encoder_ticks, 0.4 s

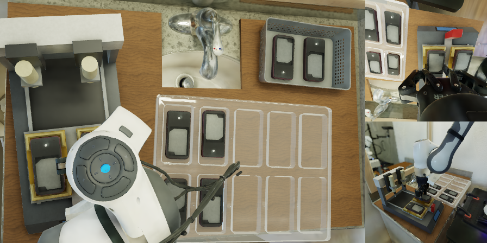R joints 11 9 16 -144 -5 152 20, 413 222 108, 0 1 -100, -18 98 1, 54. Camera 435 236 868, 8 -23 -97, 6 -97 23
2176,2148,2232,414,1986,3774,2277,54

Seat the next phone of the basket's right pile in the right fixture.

2181,2154,2225,416,1981,3777,2282,14
